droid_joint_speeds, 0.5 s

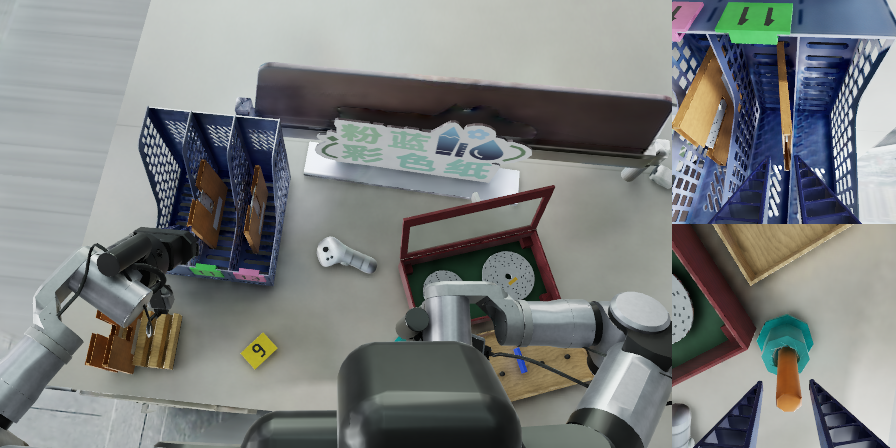R joints -53 -48 66 -130 -55 89 104, 222 -96 93, 1 0 -100, -97 25 -1, 39. L joints -11 85 -17 -116 65 43 -123, 434 335 191, 53 -17 -83, 14 98 -11, 21. Camera 71 49 1255, 33 0 -94, -2 -100 0

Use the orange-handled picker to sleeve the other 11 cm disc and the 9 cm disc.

[0.04, 0.02, 0.05, 0.07, 0.07, -0.06, -0.04, 0.61, 0.00, 0.00, 0.00, 0.00, 0.00, 0.00, 0.00, 0.79]
